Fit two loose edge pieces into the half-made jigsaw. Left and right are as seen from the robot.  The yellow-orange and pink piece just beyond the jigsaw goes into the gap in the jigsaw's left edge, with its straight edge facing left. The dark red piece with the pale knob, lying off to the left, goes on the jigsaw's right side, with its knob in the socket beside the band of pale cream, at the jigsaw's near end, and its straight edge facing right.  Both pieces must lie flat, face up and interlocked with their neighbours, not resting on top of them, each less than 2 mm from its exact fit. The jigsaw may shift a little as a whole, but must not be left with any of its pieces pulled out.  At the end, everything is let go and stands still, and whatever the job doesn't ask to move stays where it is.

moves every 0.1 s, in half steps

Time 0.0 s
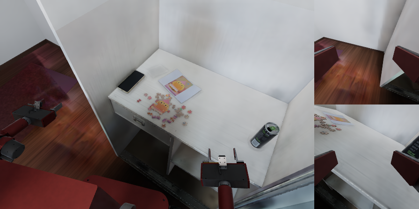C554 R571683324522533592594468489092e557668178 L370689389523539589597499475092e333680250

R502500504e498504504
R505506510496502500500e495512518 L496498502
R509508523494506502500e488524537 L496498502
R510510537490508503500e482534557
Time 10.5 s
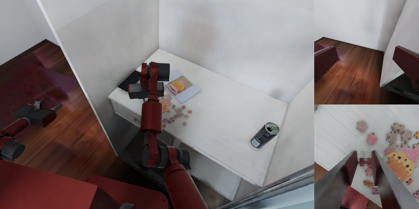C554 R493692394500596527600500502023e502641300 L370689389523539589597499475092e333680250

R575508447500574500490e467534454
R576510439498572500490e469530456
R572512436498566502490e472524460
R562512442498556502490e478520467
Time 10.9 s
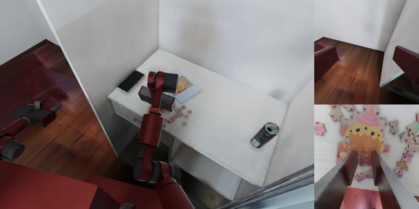C554 R509694382512597523588501452023e496646292 L370689389523539589597499475092e333680250

R547510451498540500490e484514475
R528504470498524498490e489508485
R509502489500510500490e494502494
hold
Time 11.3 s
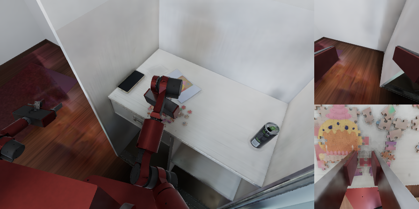C554 R514695377515597520580500439023e494648288 L370689389523539589597499475092e333680250

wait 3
R500500502
R502502504
R502502506
R502502506
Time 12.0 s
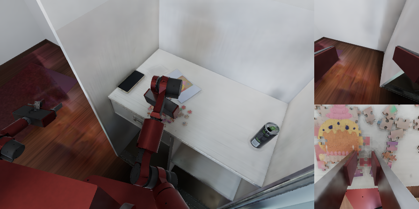C554 R513695377515597520580500440023e494648289 L370689389523539589597499475092e333680250

R502502504
R502502504
R502504504
R502504504
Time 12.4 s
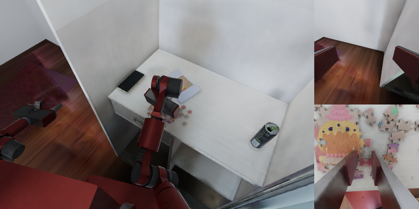C554 R514696378515597520580500440023e495648289 L370689389523539589597499475092e333680250

hold
R500502502
R500504504
R502506504
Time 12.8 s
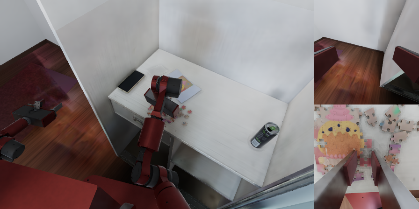C554 R514696379515597520580500440023e495648290 L370689389523539589597499475092e333680250

R502504504
hold
hold
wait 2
R498492492
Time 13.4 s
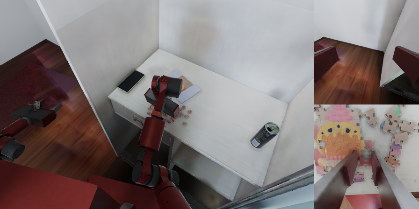C554 R514696379515597520579501439023e495648290 L370689389523539589597499475092e333680250

R497486482
R497492490
R498502500
R502504504
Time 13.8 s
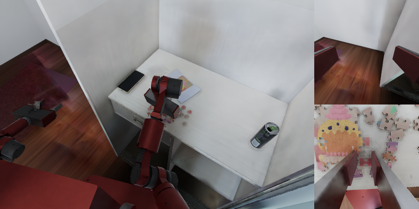C554 R514695377515597520580501439023e495648289 L370689389523539589597499475092e333680250

R502504504
R500504502
R500504502
R500504504
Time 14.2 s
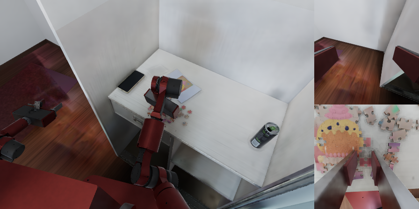C554 R514696378515597520580500439023e495648289 L370689389523539589597499475092e333680250

R500504504
R502504504
R502504504
hold
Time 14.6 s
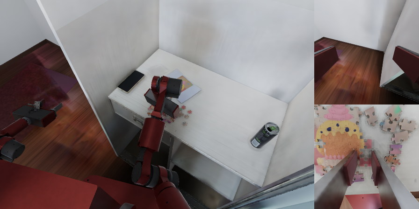C554 R514697379515597520580500439023e495648289 L370689389523539589597499475092e333680250

hold
hold
hold
R500500500500498500514
R500500500500498500510
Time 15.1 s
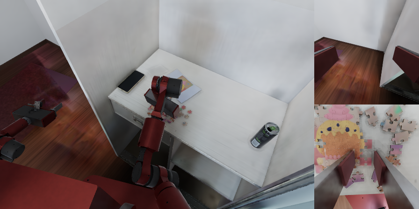C554 R514697379515597520580500440033e495648289 L370689389523539589597499475092e333680250

hold
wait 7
R500494500
R500488498
R500492502500500500493
